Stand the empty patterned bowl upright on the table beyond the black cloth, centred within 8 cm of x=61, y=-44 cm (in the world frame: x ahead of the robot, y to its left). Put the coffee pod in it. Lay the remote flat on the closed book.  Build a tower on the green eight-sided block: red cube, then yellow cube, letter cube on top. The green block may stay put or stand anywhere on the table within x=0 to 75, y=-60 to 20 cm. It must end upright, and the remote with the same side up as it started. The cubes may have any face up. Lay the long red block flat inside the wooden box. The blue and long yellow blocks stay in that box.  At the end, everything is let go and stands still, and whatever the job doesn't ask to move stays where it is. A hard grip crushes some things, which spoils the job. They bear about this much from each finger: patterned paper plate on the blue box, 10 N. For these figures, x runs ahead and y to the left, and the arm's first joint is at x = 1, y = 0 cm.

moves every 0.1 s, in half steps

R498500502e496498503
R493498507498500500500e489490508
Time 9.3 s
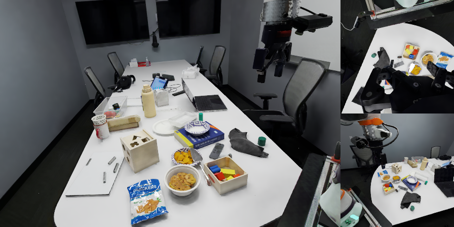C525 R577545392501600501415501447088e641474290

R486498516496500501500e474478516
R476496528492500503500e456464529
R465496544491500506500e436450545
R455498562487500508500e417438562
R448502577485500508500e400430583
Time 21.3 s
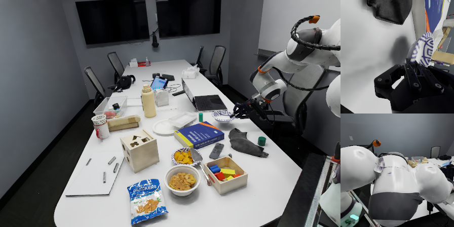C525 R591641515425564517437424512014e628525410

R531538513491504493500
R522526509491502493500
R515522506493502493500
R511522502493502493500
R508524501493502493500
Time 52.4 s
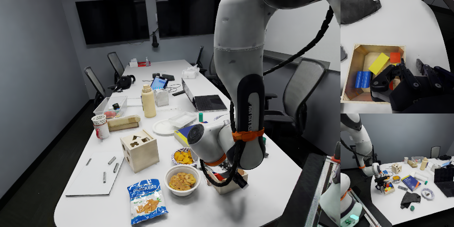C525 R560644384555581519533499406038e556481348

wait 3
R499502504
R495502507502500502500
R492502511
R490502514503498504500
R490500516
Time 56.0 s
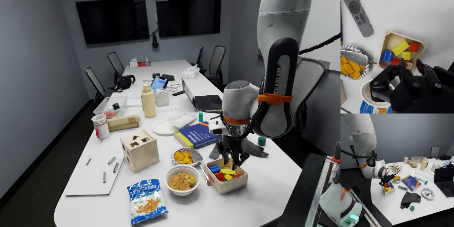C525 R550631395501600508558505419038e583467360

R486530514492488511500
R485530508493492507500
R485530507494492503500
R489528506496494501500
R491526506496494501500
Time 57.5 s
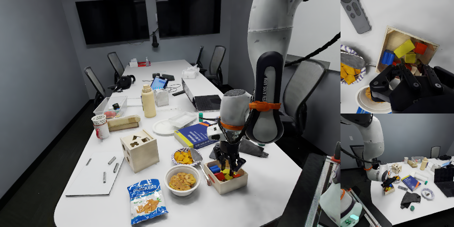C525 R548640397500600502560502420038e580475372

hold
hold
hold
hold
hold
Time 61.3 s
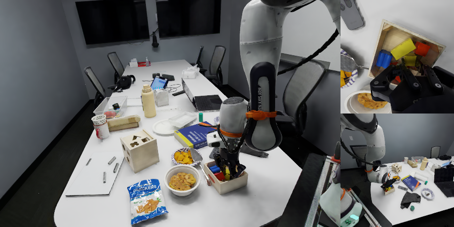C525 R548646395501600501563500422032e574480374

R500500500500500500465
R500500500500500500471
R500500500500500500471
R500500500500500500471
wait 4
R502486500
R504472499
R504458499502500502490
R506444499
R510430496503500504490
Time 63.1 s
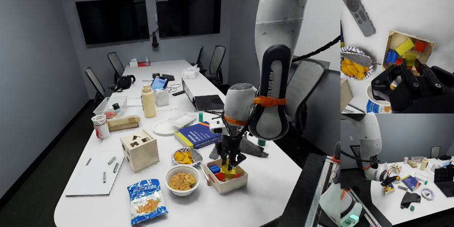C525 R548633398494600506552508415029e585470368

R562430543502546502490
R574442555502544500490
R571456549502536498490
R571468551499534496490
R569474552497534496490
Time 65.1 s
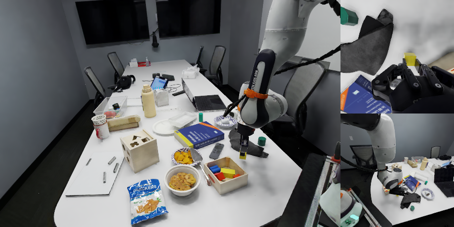C525 R576641426500600503466503406029e595477383

R498526502496512499490
R501522504496510499490
R500522502496510499490
R500522502496510499490
R500522500496510499490
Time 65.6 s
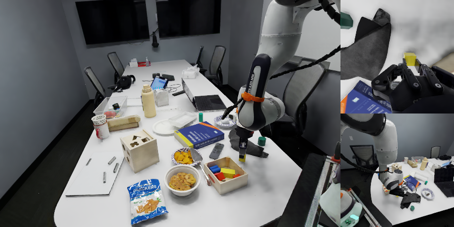C525 R576645427500600501461501408029e593481386

R500520500496508499490
R500514498496506499490
R500508498
hold
hold
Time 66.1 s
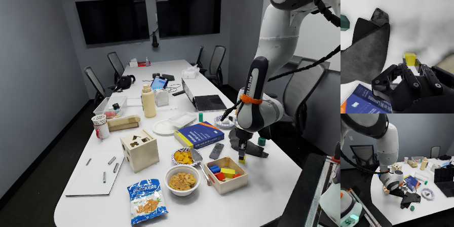C525 R576647427500600500458500409029e593482388

hold
hold
hold
hold
hold
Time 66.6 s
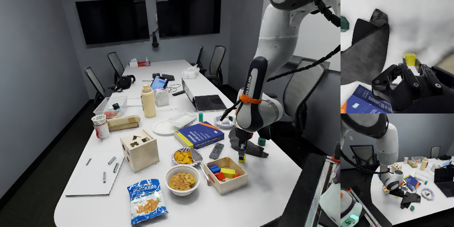C525 R576647427501600500457500410029e592482387

hold
hold
hold
hold
hold
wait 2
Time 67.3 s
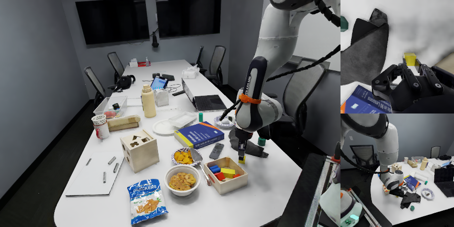C525 R575648426501600499457500410029e592482387

R502498502500498500521
R502498502500498500521
R502498502500498500521
R502498500500500500514
hold
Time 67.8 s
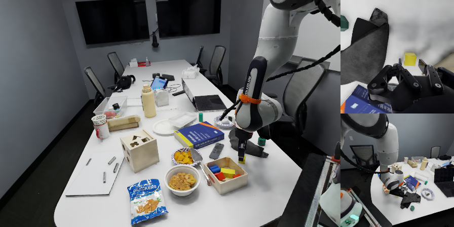C525 R575647427501600499458500409050e592482387

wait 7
R500474500502500502500
R502450502504500501500
R499434496507512503500
R496426490509524505500
R486428474509536505500
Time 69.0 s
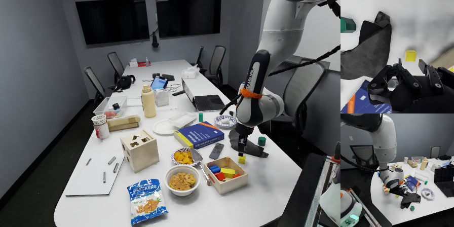C525 R575640428500600502453502412051e594477382

R473434460507544505500
R457446444505550505488
R443454436505552507488
R441472435503552506490
R446484442503550506500
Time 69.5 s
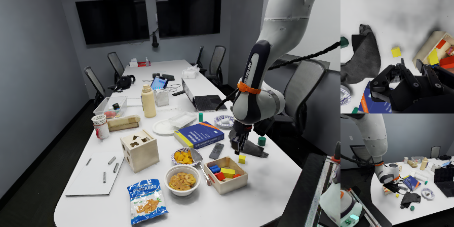C525 R568633418498600503430501429038e591471372

R464492463503538504500
R474506476502536502500
R482514487502536502500
R484520490502534500500
R489522494502526500500
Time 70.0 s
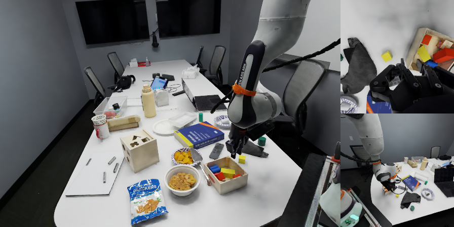C525 R563633412498600501417499444038e587470370

R492526499502522500500
R495530505502520500500
R493532509502520500500
R490532512502518500500
R488534512502518500500
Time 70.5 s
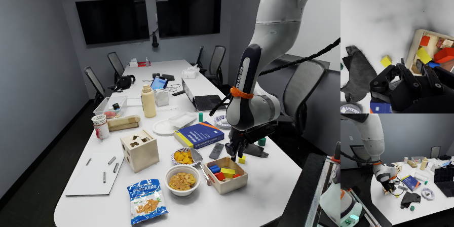C525 R564636411499600499413498451038e586472371

R487530510504516499500
R487526510504512499500
R487520510504510499500
R488516512506508499500
R490514512506508499500
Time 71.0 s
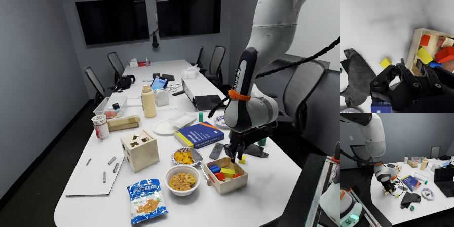C525 R563638411499600498411498455038e584474373

R492512511506506499500
R495512509504504499500
R499510508
R501506506
R501502504
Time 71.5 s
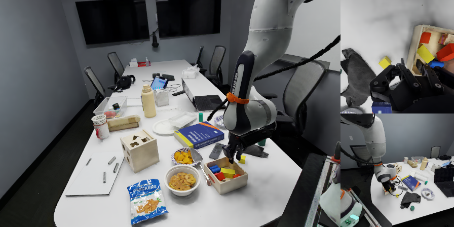C525 R562640412499600500410500457038e582475374

hold
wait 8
R502518502
R504534501498500498500
R505548503
R503546506
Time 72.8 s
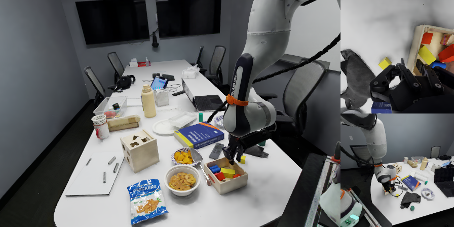C525 R563642412500600500410500457038e581477376

R501538508
R501526508
R499516506
R501512506
R504510499498500500500
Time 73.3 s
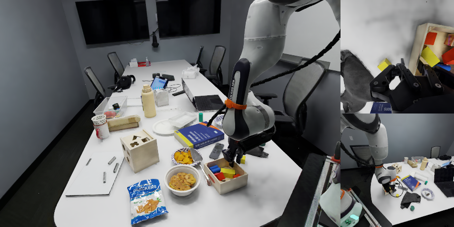C525 R563645412501600500410501457038e579480378

R507508493
R508508487496500499500
R507504481
R502504477
R499502472496498499500
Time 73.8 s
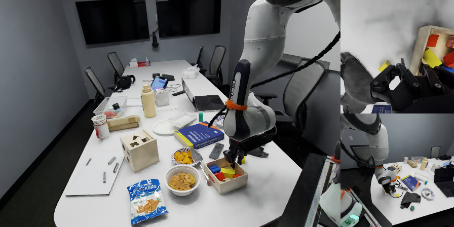C525 R564646411501600499410501457038e579480379

R498500474
R497500472
R496498472
R496498472
R496498478
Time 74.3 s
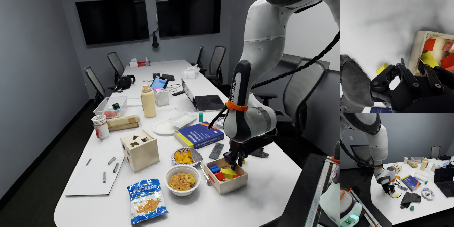C525 R563647408501600497410500456038e579480379

R497496482
R500496486
R500496488
R500496488
R500496488
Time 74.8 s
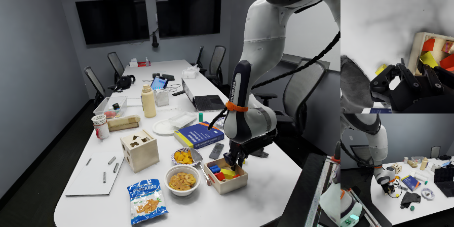C525 R563647408502600497410500456038e579480378

R500496490
R499496492
R499494496
R500494500
R500494502
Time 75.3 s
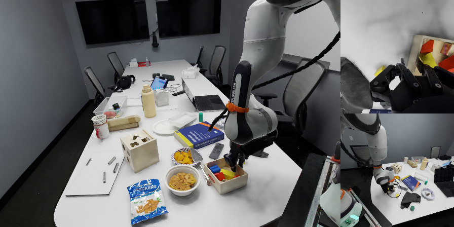C525 R563647406502600497410500456038e578480378

R500494502
R500496502
hold
hold
hold
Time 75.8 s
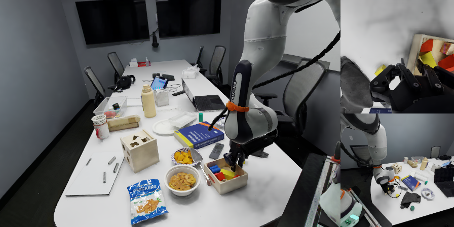C525 R563646407502600498410500456038e579480378

hold
hold
R500488498
R500474498
R499474496500500500534
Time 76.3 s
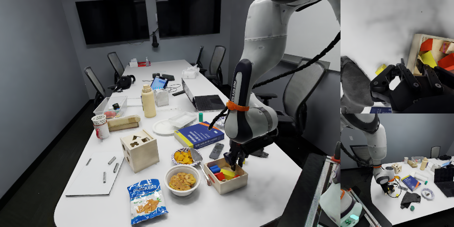C525 R563645407501600498410500457040e579479377

R501478492498500500534
R496490472500500500531
R490500453500500500521
R482508438500500502512
R478512437
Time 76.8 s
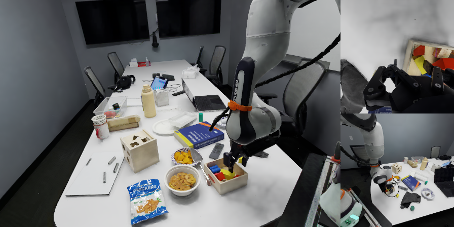C525 R562644401501600498410500457072e579477374

R485512456
R493516479
R497522494
R498528502
R496534503
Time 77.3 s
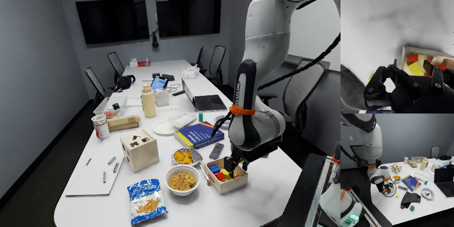C525 R561644396500600499410500456073e577477374

R496530503
R495526505
R494522513
R493520521
R496520527
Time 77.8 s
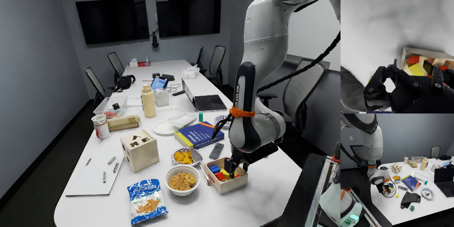C525 R561646396500600499410500457073e577479375

R499520531502502502500
R500520526
R502520526
R504520528
R504520526
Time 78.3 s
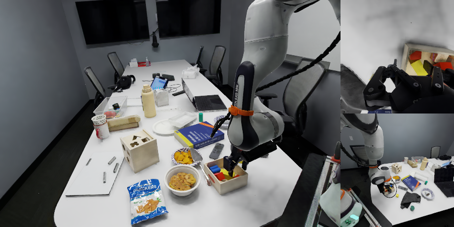C525 R561645399500600500409500459073e577479376

R504520528
R504520528502496500500
R504520526
R506520521
R505522517500494500500
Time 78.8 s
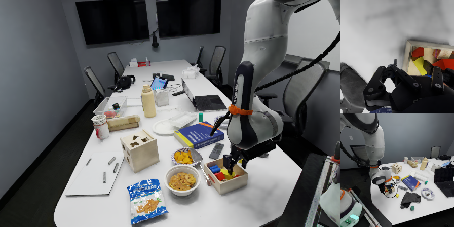C525 R561645401499600501408500460073e578479376

R504522513500494500500
R502520514500492500500
R502520514500492500500
R500520514500492500500
R502518512
R502514510
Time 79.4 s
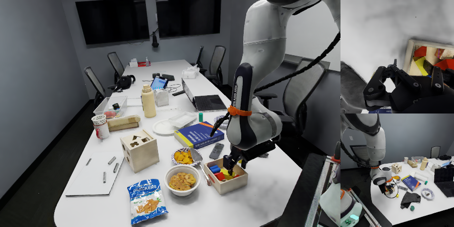C525 R562647402499600500409500458073e577480378

R501508506
R501506504
R500506502
R500506502
R500506502
R500506502
R500506502
R500506502
R500506502
R500506502
R500506502
R502494500498502498500
R502484498
R497482484
R496482472
R495482470
R492484461
R493484457
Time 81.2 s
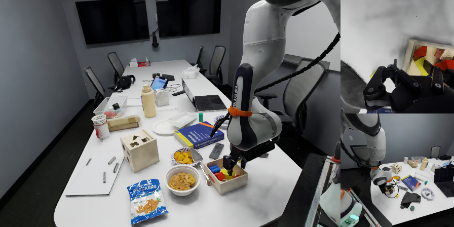C525 R561647402499600501410500456073e577481378

R493484455
R496488460495506497500
R497492466496506499500
R499498468496506499500
R499504470498506498500
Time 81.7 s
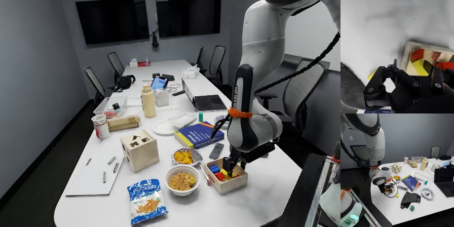C525 R560647400500600500411500455073e576481377

R499508472498508498500
R499508472498508498500
R499508472496508499500
R499508472495508497500
R499508472495508497500
R499508472495508497500
R499508472495508497500
R499508472495508497500
R499508472495508497500
R499508472495508497500
R499508472495508497500
R499508472495508497500
R499508472495508497500
R499508472495508497500
R499496470495506497500
R501486469495506497500
R501486469495506497500
R501486469495506497500
R501486469495506497500
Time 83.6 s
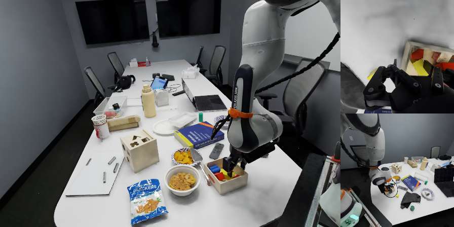C525 R560647400499600501411500454073e576481377

R501486469495506497500
R502486473495506497500
R501486484498506498500
R500486498
R499488506
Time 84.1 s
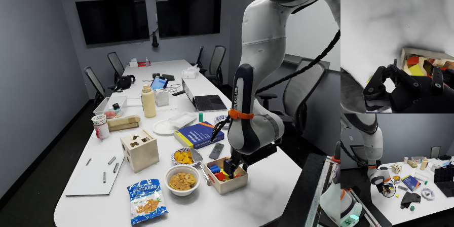C525 R560646396501600499410500457073e575479375

R499492508
R499496506
R501500504
R502502502
R502504502
R502504502
